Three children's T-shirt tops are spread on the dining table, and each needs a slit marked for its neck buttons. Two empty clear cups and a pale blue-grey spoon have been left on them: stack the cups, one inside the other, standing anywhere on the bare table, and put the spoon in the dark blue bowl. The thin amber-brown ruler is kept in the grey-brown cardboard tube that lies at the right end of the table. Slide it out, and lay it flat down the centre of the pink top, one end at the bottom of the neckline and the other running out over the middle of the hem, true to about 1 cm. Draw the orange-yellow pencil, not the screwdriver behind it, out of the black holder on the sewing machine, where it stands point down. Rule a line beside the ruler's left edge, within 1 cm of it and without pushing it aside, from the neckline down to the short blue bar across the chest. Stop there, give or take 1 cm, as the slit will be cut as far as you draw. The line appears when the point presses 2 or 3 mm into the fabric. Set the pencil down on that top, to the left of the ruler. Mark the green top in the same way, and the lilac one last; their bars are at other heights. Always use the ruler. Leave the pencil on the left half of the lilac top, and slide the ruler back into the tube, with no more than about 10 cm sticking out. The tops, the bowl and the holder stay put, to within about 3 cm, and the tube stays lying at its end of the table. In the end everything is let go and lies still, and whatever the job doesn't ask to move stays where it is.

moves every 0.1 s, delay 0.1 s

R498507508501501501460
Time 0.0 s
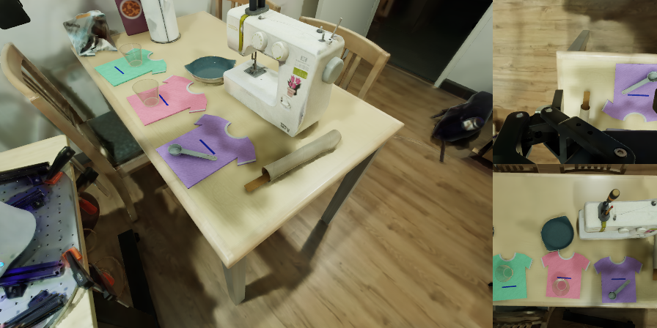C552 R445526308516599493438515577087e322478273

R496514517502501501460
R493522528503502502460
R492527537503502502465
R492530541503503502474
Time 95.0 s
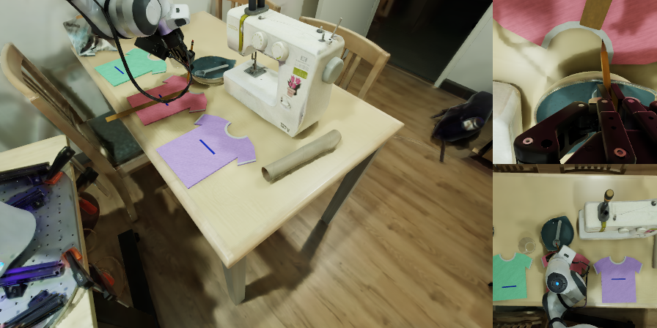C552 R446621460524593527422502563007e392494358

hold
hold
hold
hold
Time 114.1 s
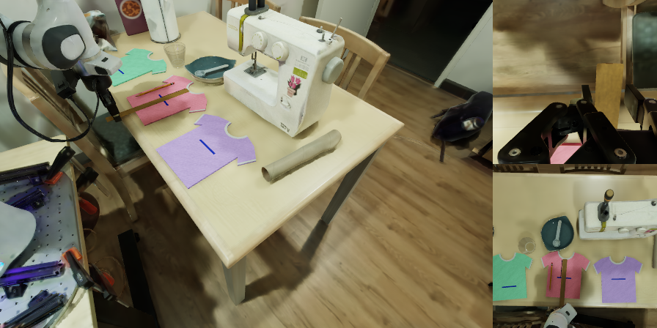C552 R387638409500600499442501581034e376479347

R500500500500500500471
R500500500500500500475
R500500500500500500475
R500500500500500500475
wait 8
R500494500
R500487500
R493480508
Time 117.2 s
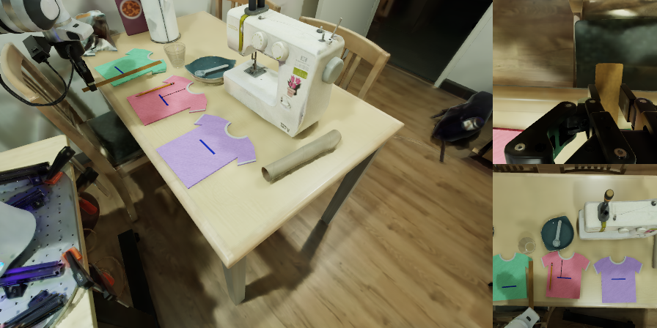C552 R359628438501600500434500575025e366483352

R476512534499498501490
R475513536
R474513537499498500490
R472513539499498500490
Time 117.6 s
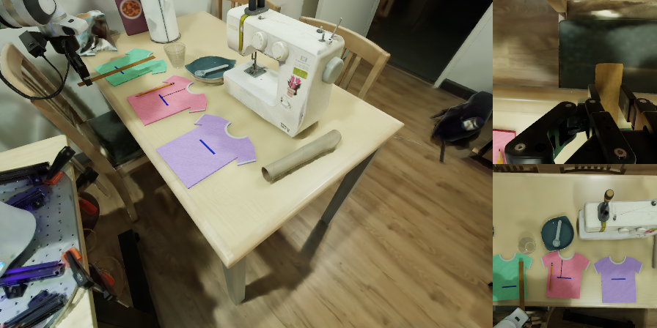C552 R352628446500600501432500574025e363487356

R474513535
R477516531499498500490
R482518527
R485519524
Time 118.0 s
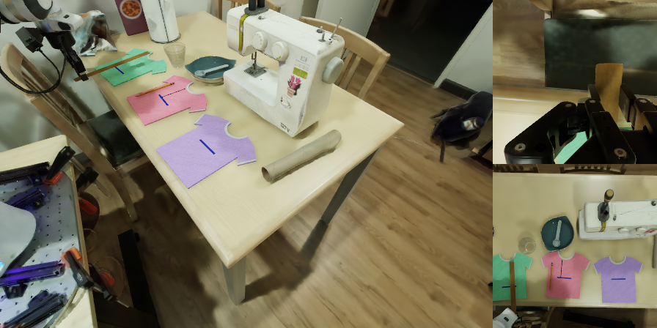C552 R344628454501600501431500572025e361492360

R487518521498499501490
R489516517
R492517514
R494518511
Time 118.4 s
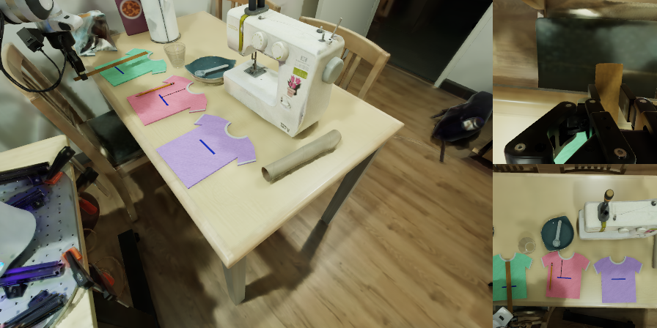C552 R342630458500600500430500571025e360496363

R496520508
R496521507
R496521507
R496518507
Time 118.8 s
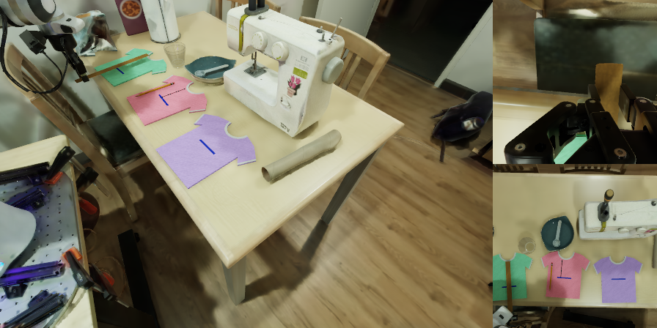C552 R341633458500600499430501571025e359498364

R496515508
R496512508
R496510508
R496510507
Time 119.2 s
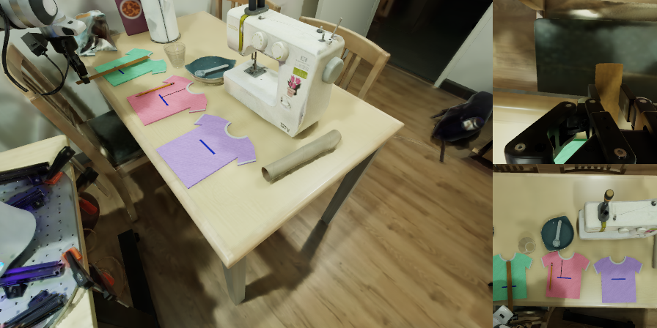C552 R341634458500600499430501571025e359499365

R496510507
R496510506
R497508505
R499505503
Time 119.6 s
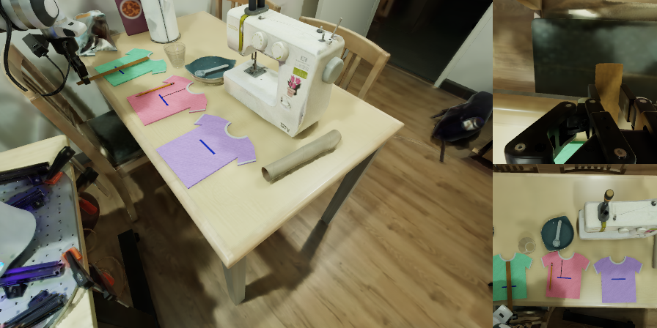C552 R340636460500600499430501571025e359501366

R500501502
hold
R500497500
R500498499
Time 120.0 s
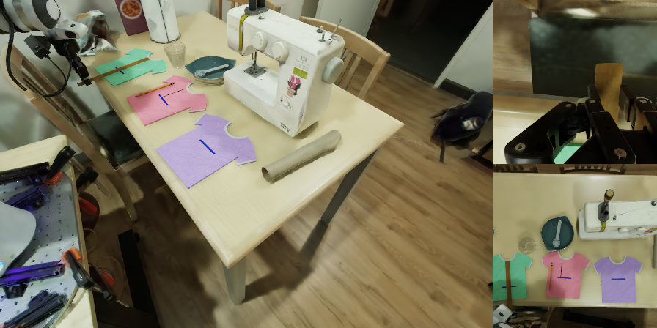C552 R340637461500600499430501571025e359502367

R501498498
R501499498
R501499498
R501499498
R501499498
R501499498
R501499498
R501499498
R501499498
R501499498
R501499498
R501498498
R501498498
R500498499
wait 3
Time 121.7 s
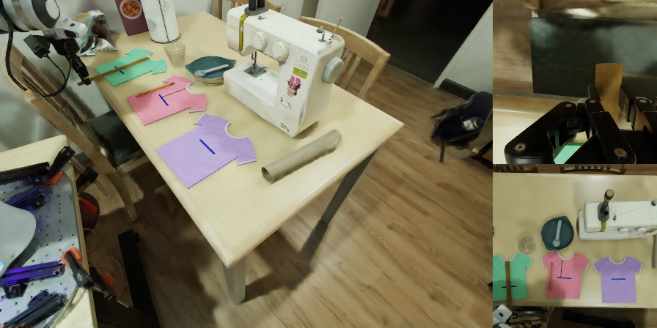C552 R340637460500600499430501571025e359502367

hold
hold
R500501500500500500521
R500500500500500500521
R500500500500500500521
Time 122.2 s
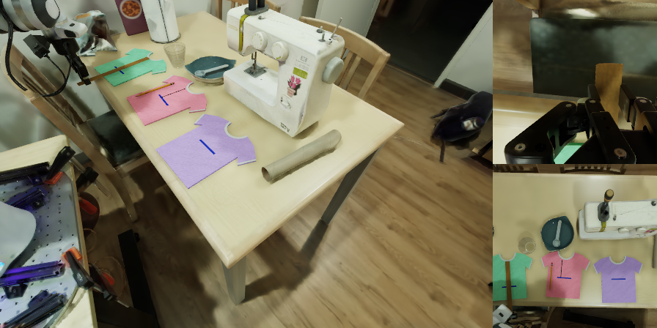C552 R340637460500600499430501571029e359502367

R500500500500500500514
R500500500500500500505
hold
hold
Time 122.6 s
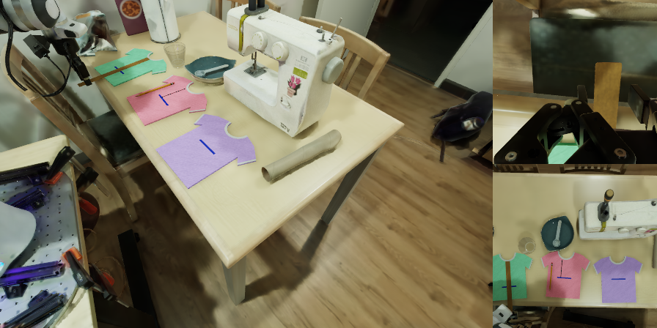C552 R340637460500600499430501571046e359501367

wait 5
R500492500
R500484500
R508473498499501501500
R515466495498501502500
R528473490496502504480
R537483486494503506480
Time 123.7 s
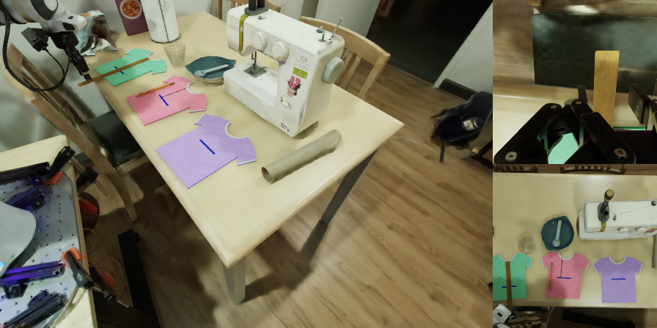C552 R343630461500600500430500571045e361498365

R540493484493503508483
R541500484493504509492
R540502485493504509500
R537502487493503509500
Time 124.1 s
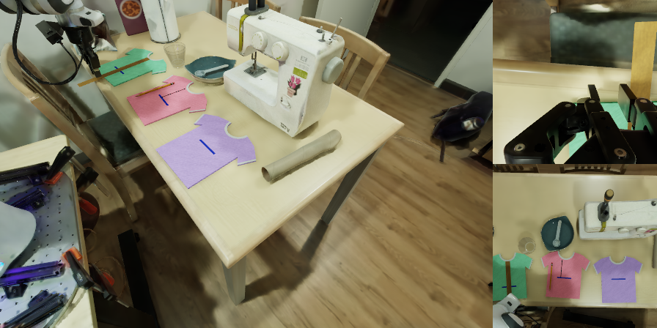C552 R358627458494600494432501573026e369495363

R536501488494503509500
R535500489494504509500
R535500491494504509500
R536500492494504509500
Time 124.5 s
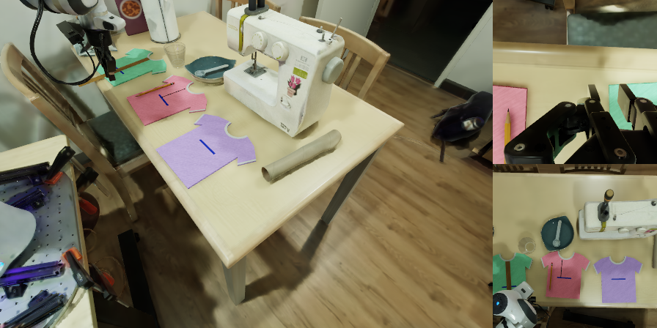C552 R372628453487599488434501575026e377495362

R536500495494504509500
R536501497494504509500
R536503498494504510500
R537506500494504510500
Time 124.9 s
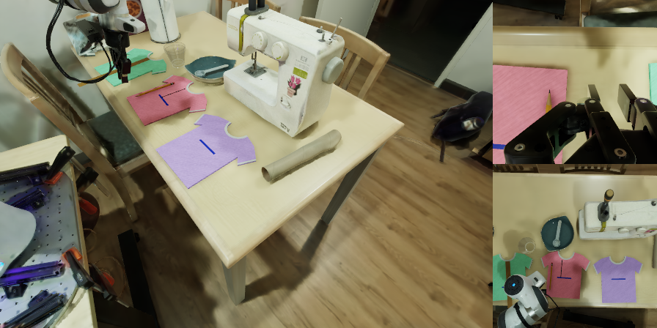C552 R386627448481597483437501577026e384495361

R535508501494504510500
R524508505496503508500
R519508507497502507500
R514507508497502506500
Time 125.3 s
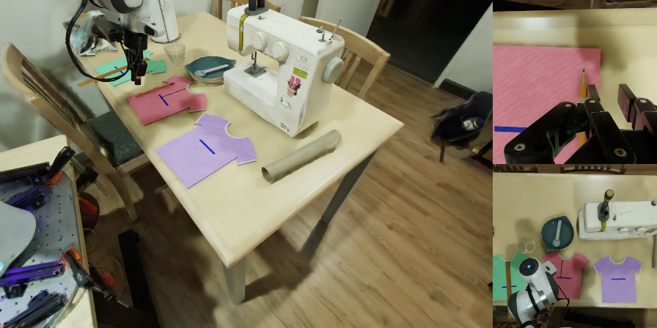C552 R398627445474594478439501579026e391498361

R512506507497502506500
R512506508498502505500
R511506507498502505500
R509506507498502505500
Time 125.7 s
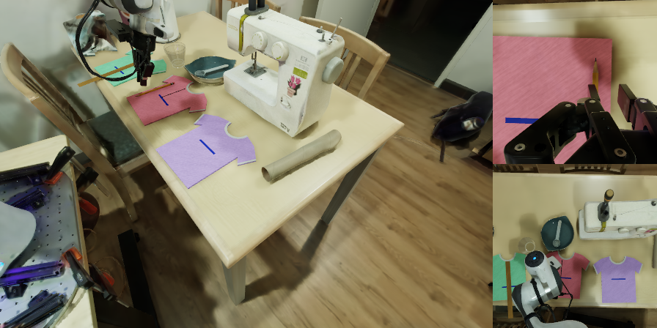C552 R403627444471593476440501580026e394501362

R507506507498502504500
R507506508498502504500
R506506508499502504500
R506506508499502504500
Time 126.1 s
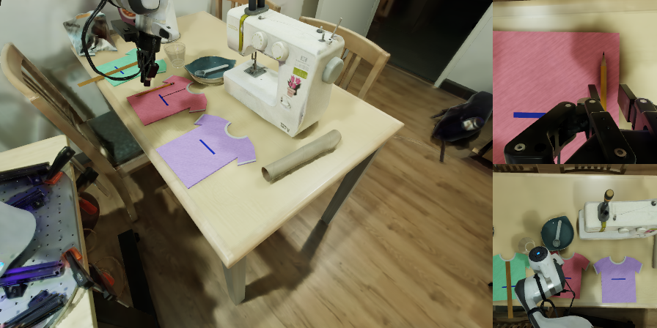C552 R406627443469592475440501580026e395503362

R504506508499502503500
R502506508499502503500
R499506508
R498506508
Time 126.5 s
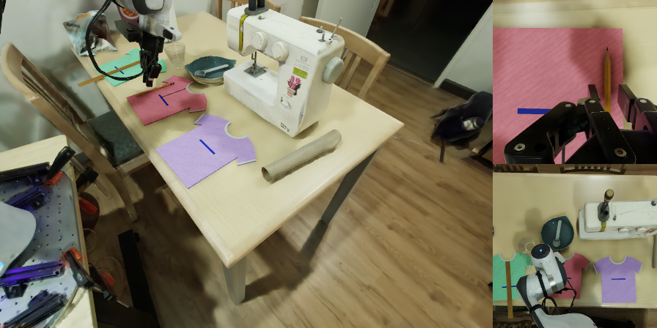C552 R408627443468591475441501581026e397504362

R498505508
R498505508
R499505508
R500504506
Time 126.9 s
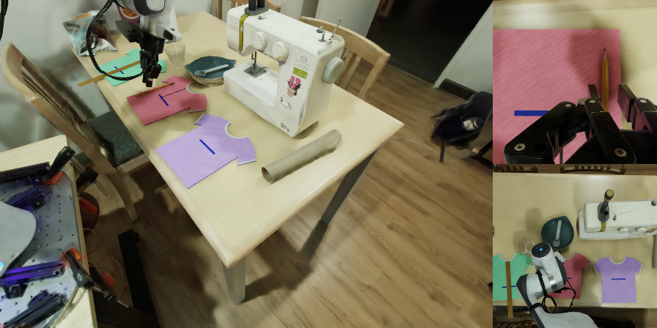C552 R407628444466591475441501581026e397505363

R501502504
R501500502
hold
R500498500
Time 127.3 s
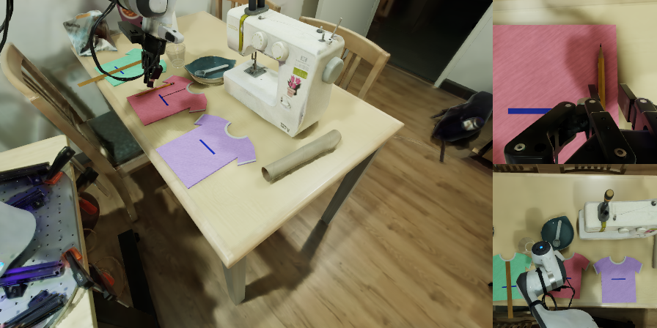C552 R407629446465590475442500581026e397508364

R500498499
R500499498
R500499498
R500499498
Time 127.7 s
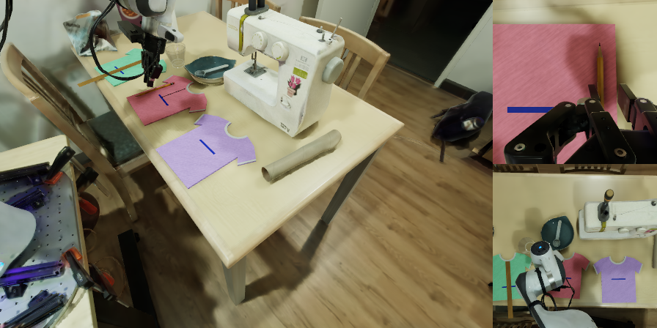C552 R407629446465590475442500581026e397508364

R500499498
R499499498
R499499498
R499499498
R499499498
R499499498
R499499498
R499499498
R499498499
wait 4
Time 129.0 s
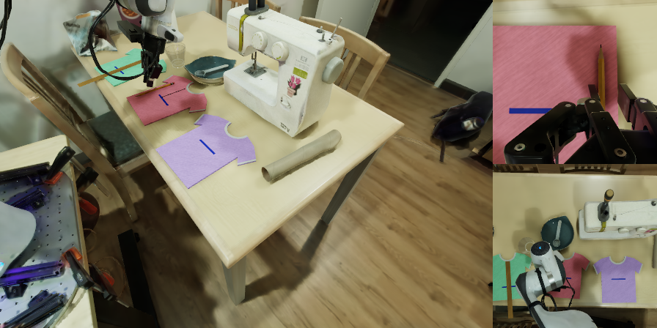C552 R407629445465590475442501581026e397507364

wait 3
R500505501
R500509501
R500513501500499500500
R500516502
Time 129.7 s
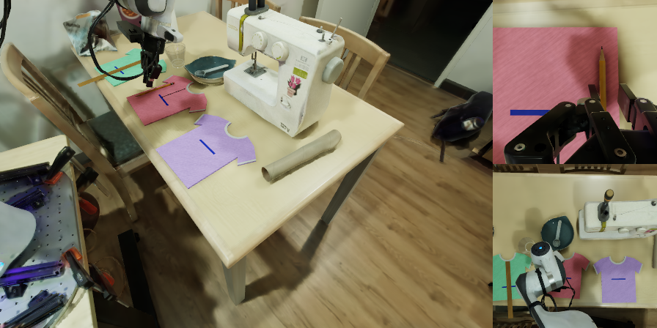C552 R407629445465590474442501581026e397507364

R501518503
R501519504
R502519505
R502519505
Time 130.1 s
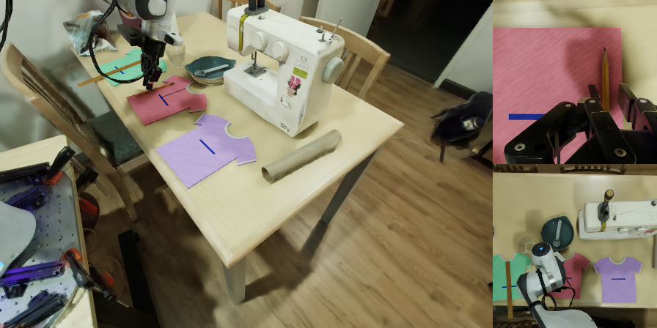C552 R406631444465590473442501581026e397508364

R502517505502498499500
R502514506
R502511506
R503509505
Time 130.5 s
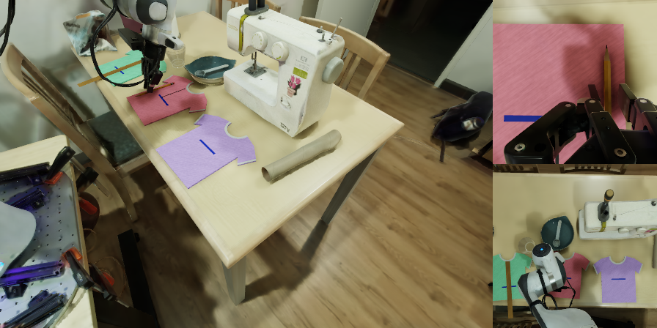C552 R406634444465590474441501581026e397509365

R503508505
R503508505
R503507504
R503506503
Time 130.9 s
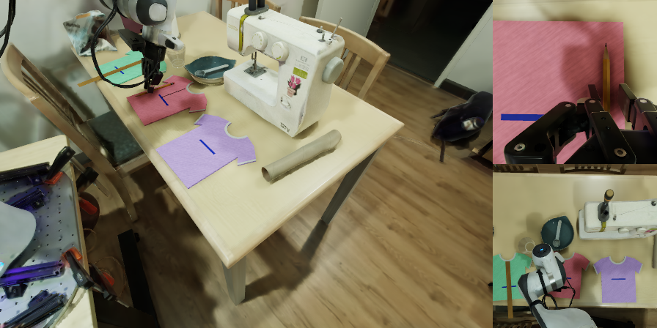C552 R406635444465590474441500581026e397509365

R503503503
R503501503
R502500503
R501499502
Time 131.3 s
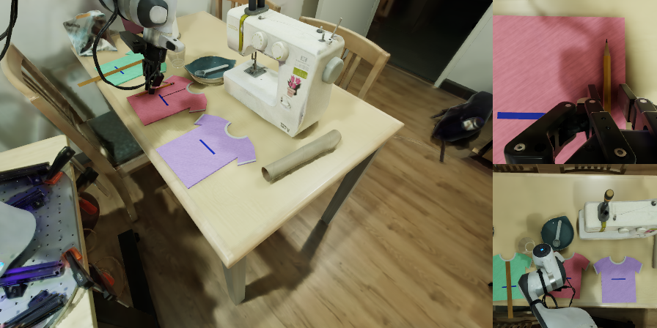C552 R406636445466591475440500580026e397510365

hold
hold
hold
R500499498
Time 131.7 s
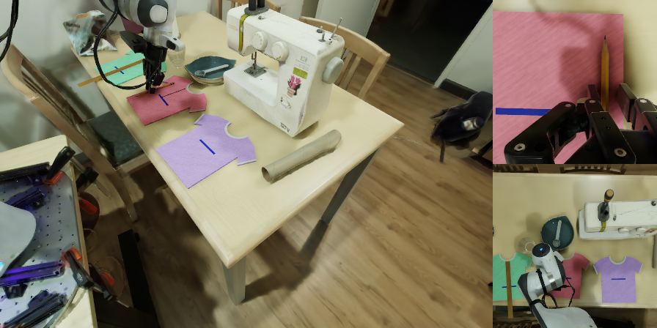C552 R407636446466591475440500580026e397511366

R500499498
R500499498
R500499498
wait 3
R500500500500501500475
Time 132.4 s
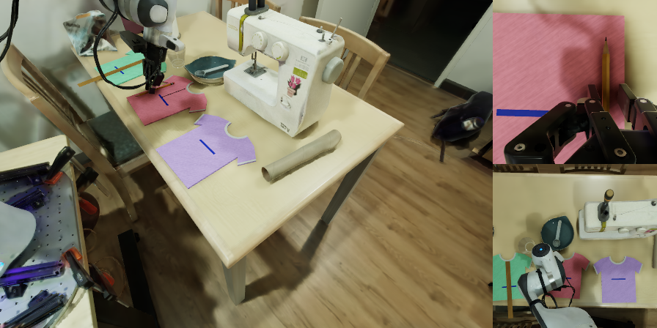C552 R407636445466591474440500580026e397511366

R500500500500501500475
R500500500500501500477
R500500500500501500487
R500500500500501500494
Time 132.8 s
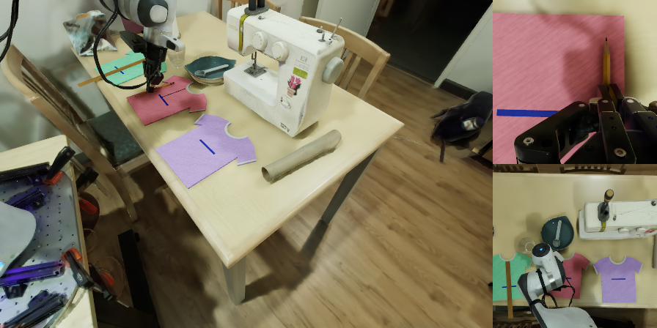C552 R407636445466591474440500580006e397511366

R500500500500501500494
R500500500500500500494
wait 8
R499493500
R499486500
R497475508502499498494
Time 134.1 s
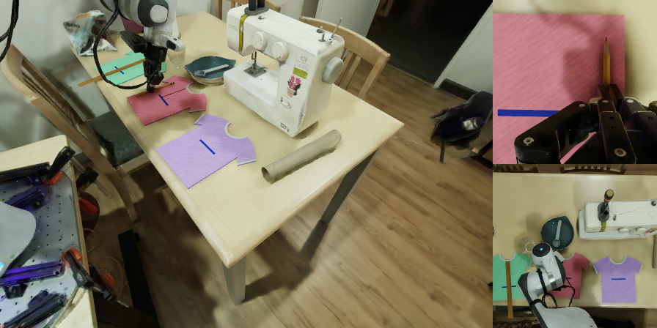C552 R407636445466591475440500580006e397511365

R494465515504497496494
R489464526508495493494
R485467534510493491494
R483474538512493489494
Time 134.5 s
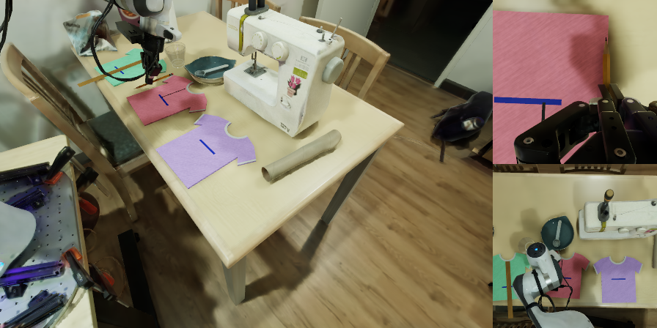C552 R406629451470593478438498578006e395508365

R483480540513493488494
R485483541513493488494
R487484540513493489494
R489483541513493488494
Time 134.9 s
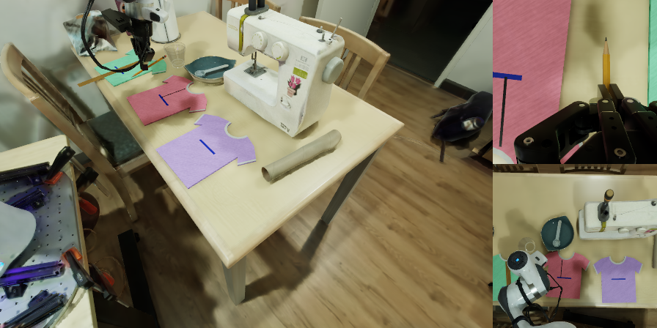C552 R401623462480597487432496573006e390505365

R490483543514493488494
R490483542513493488494
R491486543514492488494
R492489546514492487494
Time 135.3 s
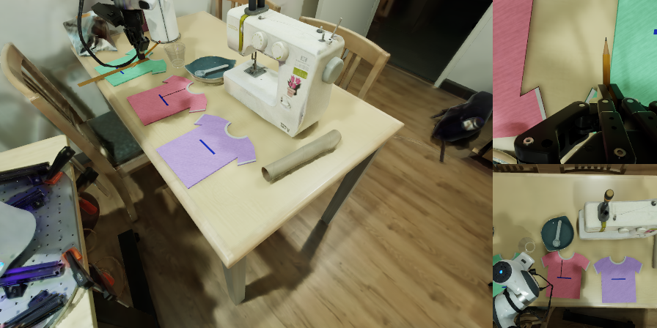C552 R396618476492600500425494566006e384505367

R494493544514493488494
R495499547514493488494
R496504550514493488494
R497506550514493488494
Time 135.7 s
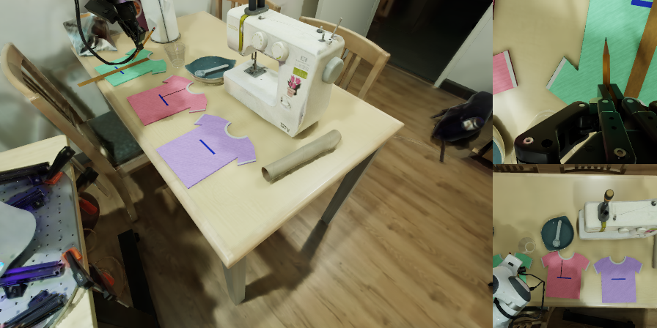C552 R393615487502599512420494560006e380506368

R498510553514493488494
R499512554514492488494
R499512552514493489494
R500510542511495491494
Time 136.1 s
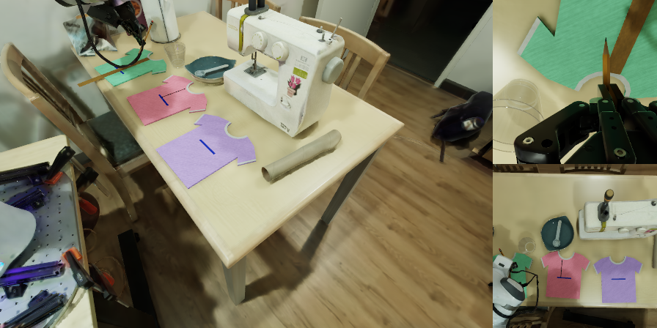C552 R391617501512596526415496552006e376514373

R500508537510495492494
R501505534509496493494
R501503532509496494494
R501503529508497494494
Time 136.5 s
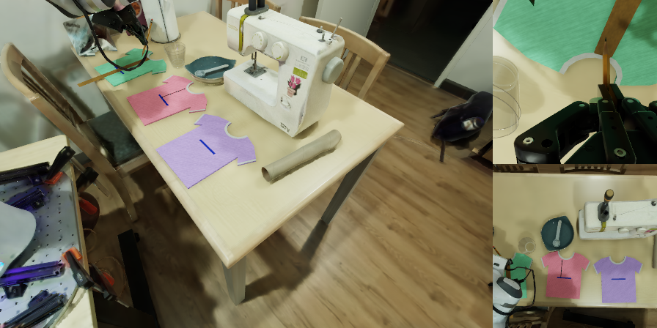C552 R391620510517593534412498548006e374523375

R501503526508497495494
R500503523507497495494
R500502521506497496494
R500501520506498496494
